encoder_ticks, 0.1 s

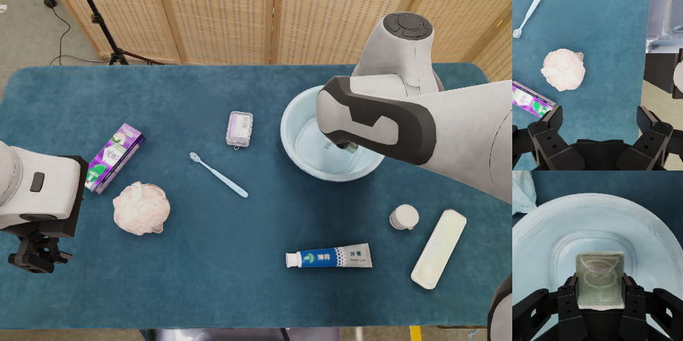R joints -15 21 15 -120 -7 140 81, 581 -243 108, -1 2 -100, -86 51 2, 44. L joints -1 -40 1 -154 1 113 44, 327 249 294, -3 1 -100, -100 0 3, 85. Camera 215 -33 807, 37 0 -93, 0 -100 0
1880,2288,2222,683,1968,3637,2966,44,2036,1596,2058,292,2060,3335,2548,85

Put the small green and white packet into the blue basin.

1893,2366,2202,718,1925,3682,2974,4,2036,1596,2058,292,2060,3335,2548,85
